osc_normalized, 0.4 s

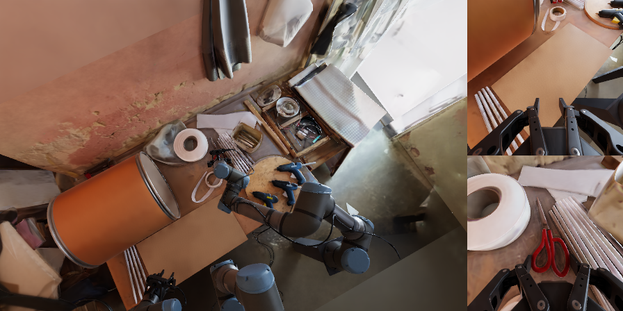R 744 128 21, 46 -8 -88, -16 -99 1, 81. L 241 560 151, 36 -25 -90, -56 -83 1, 46. Camera 345 183 1400, 27 -10 -96, -34 -94 0

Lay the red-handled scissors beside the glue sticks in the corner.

[-0.265, 0.077, 0.342, 0.002, 0.003, 0.293, 0.07, 0.161, -0.370, 0.072, -0.049, -0.029, -0.303, -0.06]
